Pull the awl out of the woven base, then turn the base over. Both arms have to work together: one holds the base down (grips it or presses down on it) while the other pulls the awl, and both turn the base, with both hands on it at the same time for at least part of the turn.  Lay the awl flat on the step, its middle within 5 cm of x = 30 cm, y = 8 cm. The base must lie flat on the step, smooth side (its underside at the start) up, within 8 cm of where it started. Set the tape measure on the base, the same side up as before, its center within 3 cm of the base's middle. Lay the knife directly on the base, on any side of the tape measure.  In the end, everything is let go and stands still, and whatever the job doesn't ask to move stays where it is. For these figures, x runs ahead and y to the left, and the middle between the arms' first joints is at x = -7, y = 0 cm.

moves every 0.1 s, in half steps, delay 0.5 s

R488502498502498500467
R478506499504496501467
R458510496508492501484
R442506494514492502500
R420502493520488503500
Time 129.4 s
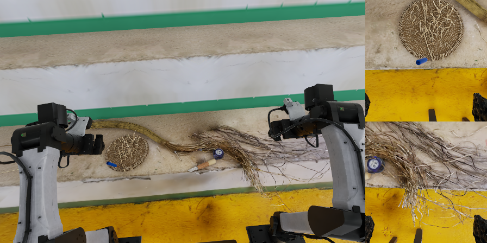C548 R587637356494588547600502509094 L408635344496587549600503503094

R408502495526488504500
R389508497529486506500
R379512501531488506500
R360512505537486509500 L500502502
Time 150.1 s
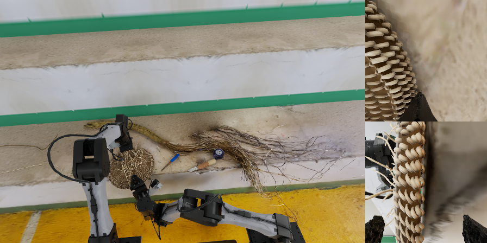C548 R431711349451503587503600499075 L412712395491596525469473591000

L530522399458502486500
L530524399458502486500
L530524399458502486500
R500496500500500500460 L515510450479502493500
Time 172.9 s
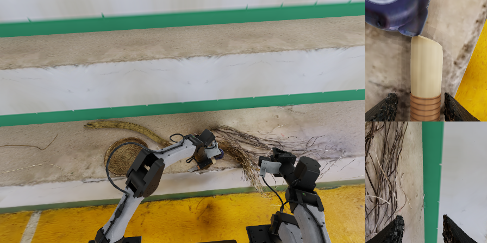C548 R592670357497534594501406534039 L522711367530594515538502408044

L501514492496502501478
L501514492496500501478
L501514492
L499514492
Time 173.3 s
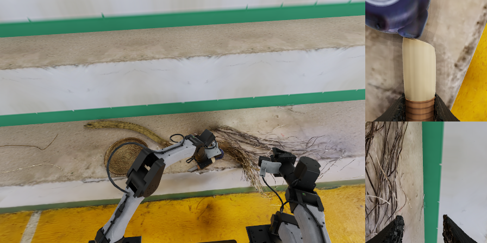C548 R592670357497534594501406534039 L522711367530594515538502408024

L501514492
L499514492
L499514492
L499514492
L499514492
L499514492
L499514492
L499514492
L501514492
L499514492
L497512492
L495510491
L493502491
L489494490
L483476490
L478456487
L463434491
L450412495
L425392504
L407374517500498498490
L381372540503496494490
L366378550505494493490
L345400551505496493490
L335420550503498494490
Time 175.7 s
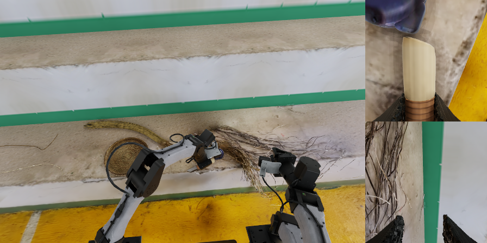C548 R592670357497534594501406534039 L519710365527596511537501407024

L328432546503500494490
L328434546505500493490
L329434541507502493490
L333432537507504491490
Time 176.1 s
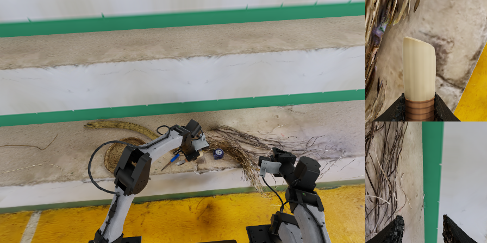C548 R592670357497534594501406534039 L500701375527595513542501409024

L335432537509504491490
L335434537509504491490
L338436544509504493490
L342448546509504493490
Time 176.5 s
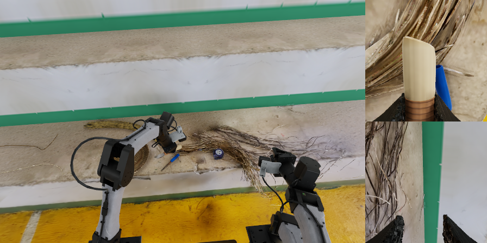C548 R592670357497534594501406534039 L471701385525596513548499412024

L360478537503504494490
L374498519497504494490
L402504510497506494490
L420502507499506492490
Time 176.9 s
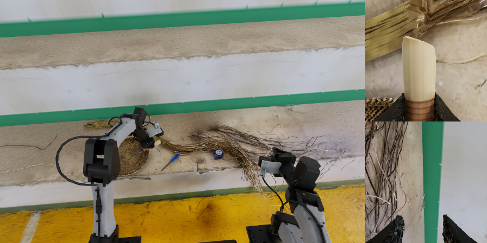C548 R592670357497534594501406534039 L446699391526596515551500414024

L447498503501506492490
L465498501501504492490
L484498498501504492490
L492496501503502494490
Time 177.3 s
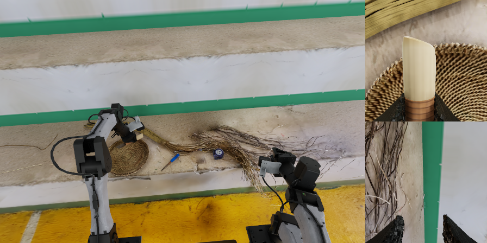C548 R592670357497534594501406534039 L420701401525595518553502415024

L494498499503502494490
L494504499
L494506497
L494510497
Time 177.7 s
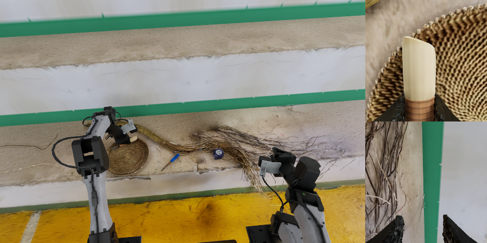C548 R592670357497534594501406534039 L413707402526595516551500414024

L495510495
L495510495
L495510495
L493510495
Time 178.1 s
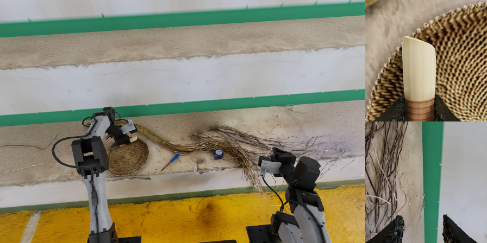C548 R592670357497534594501406534039 L413707402527595516551501414024

L493508495
L492508497
L493508495
L493508495
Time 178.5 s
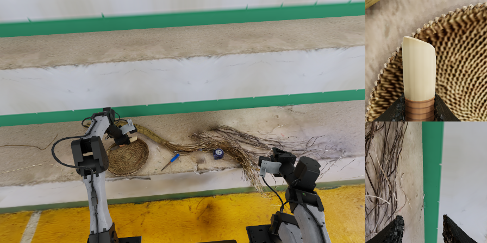C548 R592670357497534594501406534039 L413707402528594517551500414024

L493510495
L491508495
L496504497
L502500500500500500490
L500500500500500500516
L498500500500500500516
L498500500500500500514
L490500511
L490500511
L490500511
L490500511
L490500511
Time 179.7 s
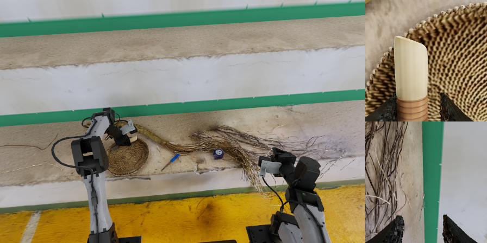C548 R592670357497534594501406534039 L414707400530594515550497414038

L490494511
L490486511
L491468509
L491450507
L494422501
L497400492
L516388476502494500500
L536380463500492500500
L567376453505486497500
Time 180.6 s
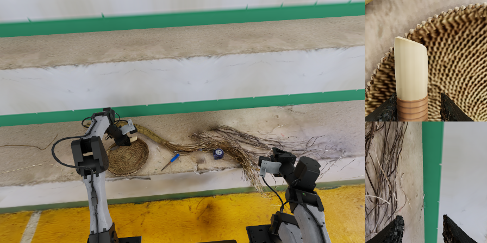C548 R592670357497534594501406534039 L413706401530594516550499414038

L588368448509480495500
L616382450517472494540
L630400468525464493540
L647426474529456492525
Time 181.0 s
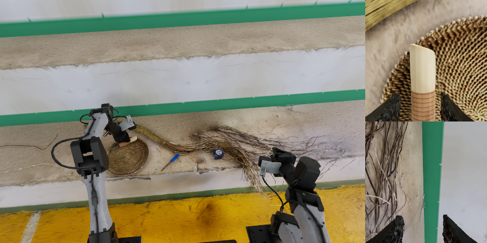C548 R592670357497534594501406534039 L415700402529594517551500414038

L653438487532450490505
L654444493536446489500
L653442501538442487500
L651440503540440485500
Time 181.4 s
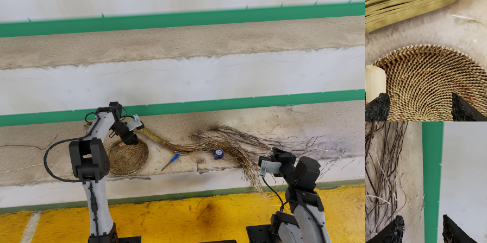C548 R592670357497534594501406534039 L434690391531594517556497417077

L651436505541438484500
L651436505541436482500
L651436505541434480500
L649448507541434480500
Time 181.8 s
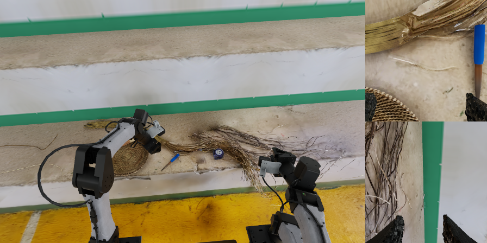C548 R592670357497534594501406534039 L463693381528592526568500426082

L646466508537434479500
L645478518535434479500
L640474524536436477500
L621466529536440477500
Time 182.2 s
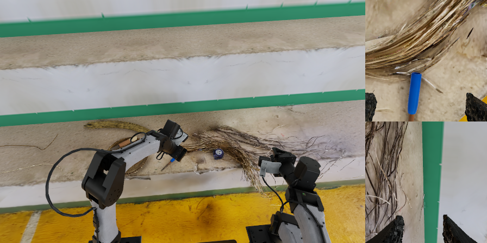C548 R592670357497534594501406534039 L488693376525589539579506438082

L601464526531446478500
L567464526524452485500
L543468522519460491500
L513466520517468494500
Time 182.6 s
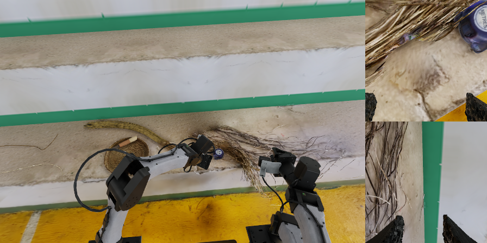C548 R592670357497534594501406534039 L519699369517582555591509459082

L496464518512474498500
L485458518512480500500
L487454522512484498500
L485454518510488497500
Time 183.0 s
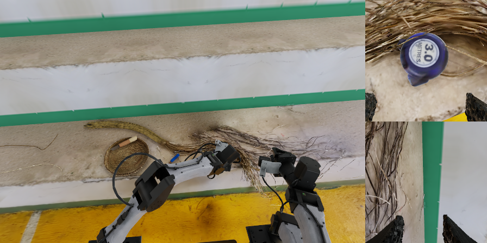C548 R592670357497534594501406534039 L538701369513575565597504476082

L488456516510490497500
L488456516510490499500
L488456516510490499500
L492458515508492497500
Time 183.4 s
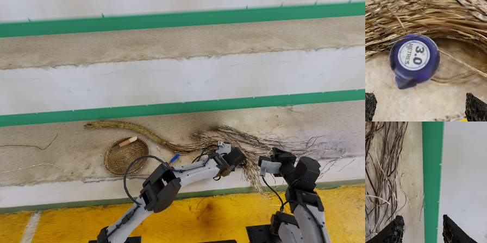C548 R592670357497534594501406534039 L539702370509574567598504482082

L496462514506494497500
L497470510505496497500
L497476508
L497484504
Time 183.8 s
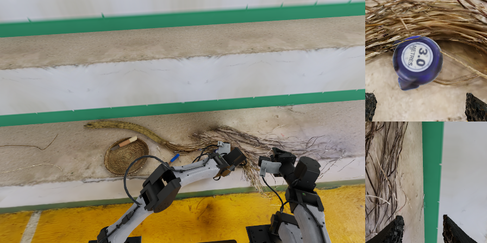C548 R592670357497534594501406534039 L538701370507573568599505484082

L500486502
L502486500
L502486500
L502486500
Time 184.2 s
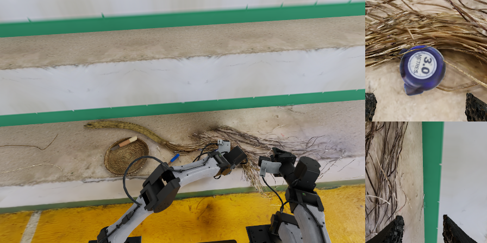C548 R592670357497534594501406534039 L538699371506571570599505487082

L502486500
L502488500
L502492498
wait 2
L500506500
L500504500
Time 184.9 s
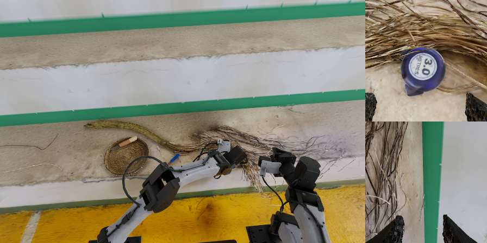C548 R592670357497534594501406534039 L538697371506571570599504487082

L500506500
L500504498
L500504498
L502510502500502500494
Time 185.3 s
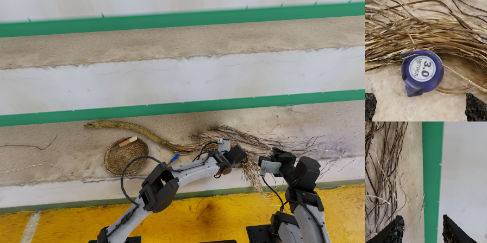C548 R592670357497534594501406534039 L538696371507570571599504487082

L501514508500502500494
L503524519
L506536527
L508550542
L511566552
L515580555
L514594546495504505500
L513590534493506505500
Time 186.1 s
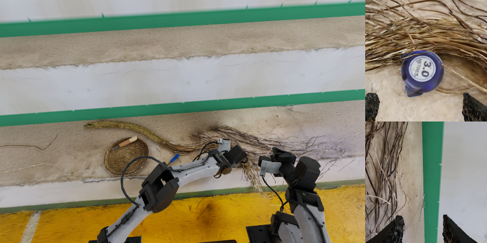C548 R592670357497534594501406534039 L538696372507570571599504487077

L512578526495506503500
L510564518495506503500
L510558516495506503500
L510554512496506501500
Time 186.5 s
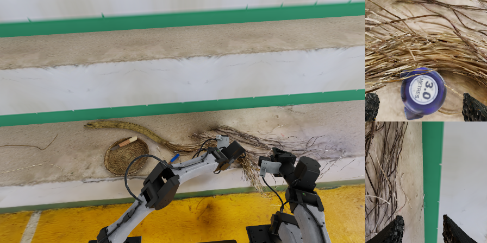C548 R592670357497534594501406534039 L538699379507569572599502489077

L507556509495504503500
L505560507495504503500
L505558507495504503500
L503554506495504505500
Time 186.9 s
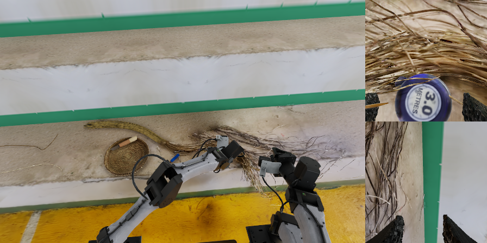C548 R592670357497534594501406534039 L539702382507569572599503488077

L501536504
L504512503
L504494503
L504488501
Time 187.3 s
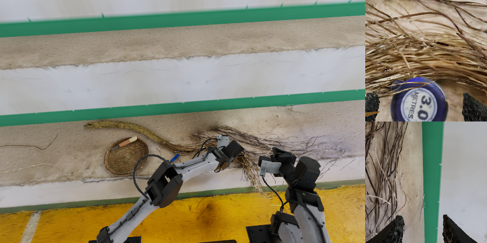C548 R592670357497534594501406534039 L539703382507569572599502488077

L502490500
L502492500
L502492500
L500494500
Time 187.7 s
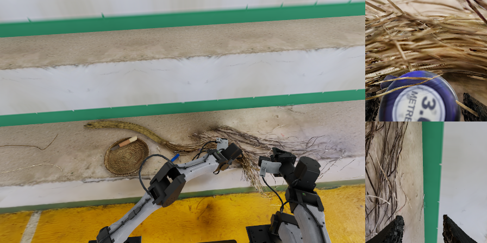C548 R592670357497534594501406534039 L539710383506571570599505486077

hold
hold
hold
hold
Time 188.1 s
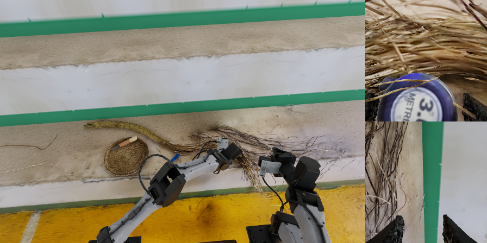C548 R592670357497534594501406534039 L540709383507571570599504486077

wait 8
L498500498500500500460
L496500497500500500460
L496500497500500500460
L496500497500500500460
L496500497498500500460
L494500497
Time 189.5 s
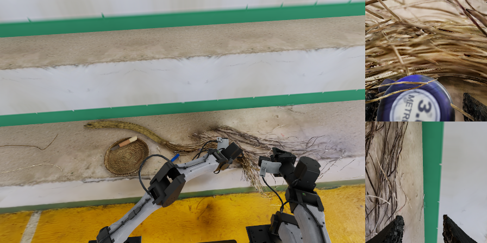C548 R592670357497534594501406534039 L540709383507571571599504486058

L494500499
L494500497
L495498495
L495496493
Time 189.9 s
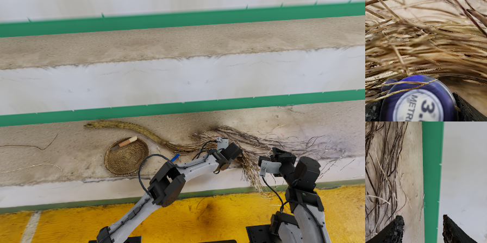C548 R592670357497534594501406534039 L540709383508570571599503486058

L493488489
L494480483
L489464476
L488446472
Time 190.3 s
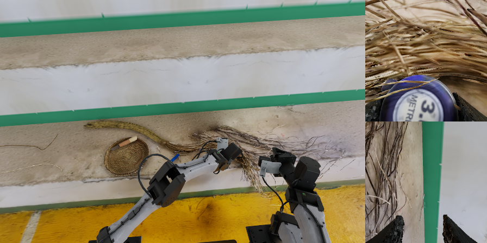C548 R592670357497534594501406534039 L540709383508570571599503486058

L471426474502496498490
L463406479505494493490
L439394485507490491490
L420392493510486489490
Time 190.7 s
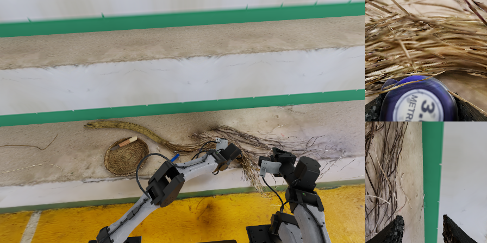C548 R592670357497534594501406534039 L537709381506571570599505486058

L395406503510482489490
L370422518512476490490
L350440531512472488490
L346448535514472486490
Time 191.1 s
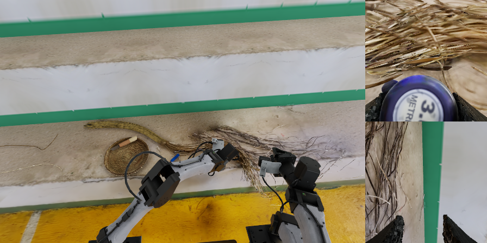C548 R592670357497534594501406534039 L529703375503574567599509486058

L348456535516472486490
L352458534518476486490
L356462534518478486490
L356466534518480488490
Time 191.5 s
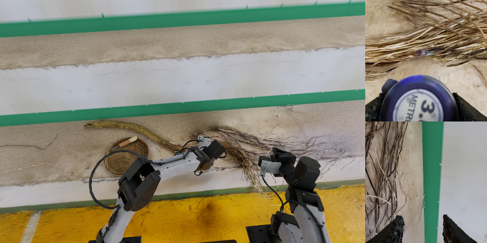C548 R592670357497534594501406534039 L510695373497575566599510493058

L355468538518482490490
L355470538518484490490
L355474540517484492490
L354478544517486492490
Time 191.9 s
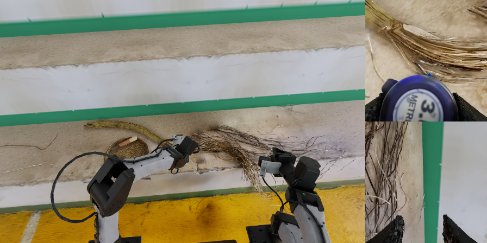C548 R592670357497534594501406534039 L476693374485575565599510512058

L368484548517488494490
L378492551517490496490
L404500551519496497490
L420508553519498497490
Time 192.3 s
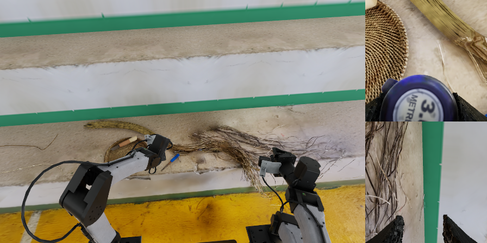C548 R592670357497534594501406534039 L446694375477575562596508527058

L446520551516502498490
L463532549514502500490
L486538542512504500490
L497536538512506500490
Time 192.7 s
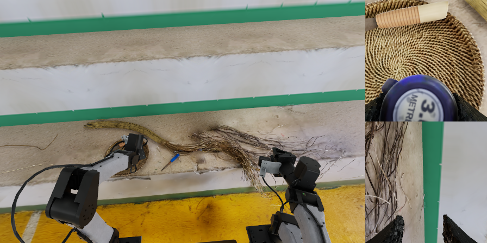C548 R592670357497534594501406534039 L422696377470575559592507538058

L503526537514504500490
L503518537514504500490
L501514535512502500490
L502518529510502499490
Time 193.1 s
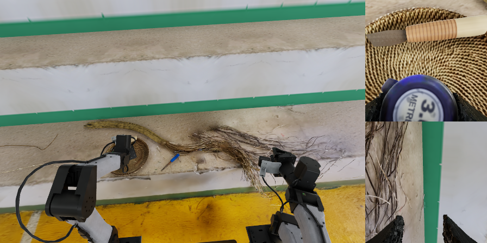C548 R592670357497534594501406534039 L413702379469574559591506541058

L501520524506502499490
L501522520
L501522518
L502522516
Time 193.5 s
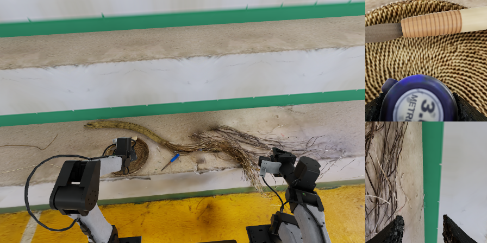C548 R592670357497534594501406534039 L413705380470573562592505540058

L502522516
L502522516
L500520512
L501520510
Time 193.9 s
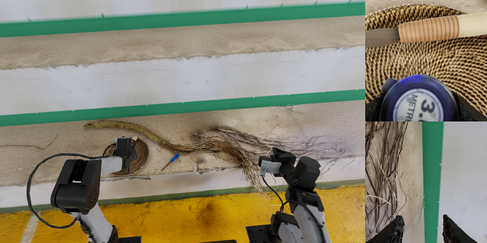C548 R592670357497534594501406534039 L413705381470571563592504540058

L501520508
L501520508
L501510504
L502500500500500500490
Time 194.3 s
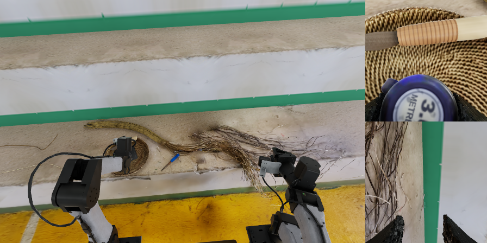C548 R592670357497534594501406534039 L413705382469570564592503540058

L502500500500500500526
L502500500500500500526
L502500500500500498522
hold
L504498503
L504498503
L502498502
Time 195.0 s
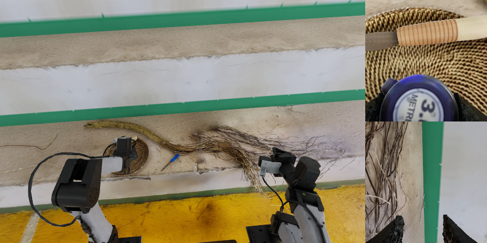C548 R592670357497534594501406534039 L413705382469571564592504540082

L502498502
L504494501
L502490498
L505480493
L508468487
L513448480
L514432472
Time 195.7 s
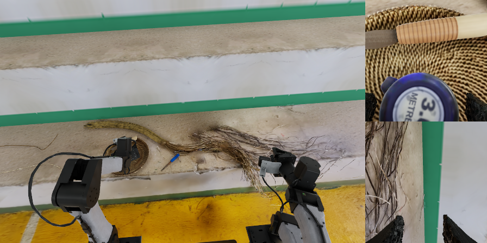C548 R592670357497534594501406534039 L413705382470571564592503540082

L519418462
L523412453
L524404447
L519394448495496503500
L514390456497496504500
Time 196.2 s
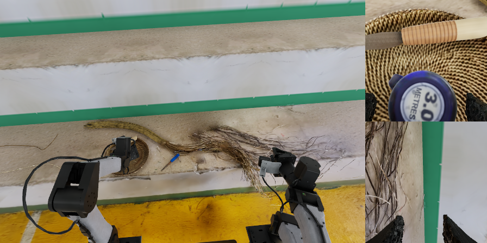C548 R592670357497534594501406534039 L413699380470570564592502540082

L509390463499494506500
L505408464497494506500
L502424468497494506500
L499444476497494506500
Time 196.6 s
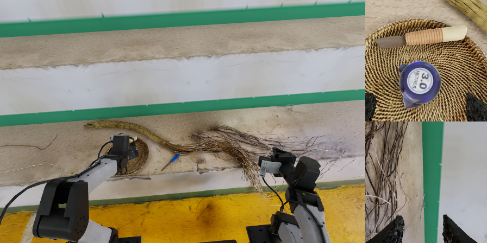C548 R592670357497534594501406534039 L418686373473571565593501538082

L497454481499494506500
L495462489501494506500
L496464497505494505500
L496464501507494505500
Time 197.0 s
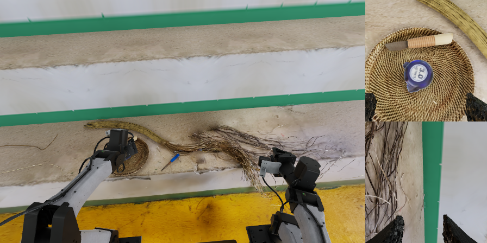C548 R592670357497534594501406534039 L420672368473571565593501538082

L497462506509494505500
L497462506509494505500
L497460508510496503500
L495466505510496503500
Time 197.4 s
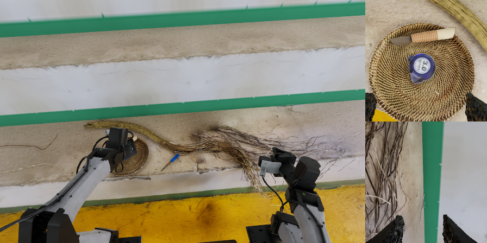C548 R592670357497534594501406534039 L420671366472574562592503538082

L496478501506496503500
L496492499
hold
hold
